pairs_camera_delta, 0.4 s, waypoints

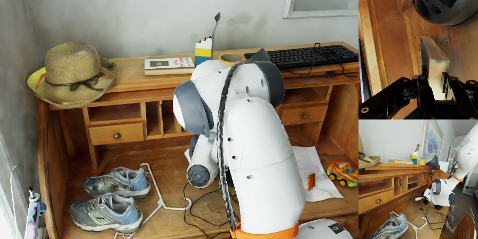R 134 159 1274, 23 -1 97, -12 99 4, 21. Camera 908, 0 -84 -54

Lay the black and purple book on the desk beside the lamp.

position x=-5 y=-11 z=+10 rotation rx=+2.1 ry=-0.7 rz=-0.1 grip=-21
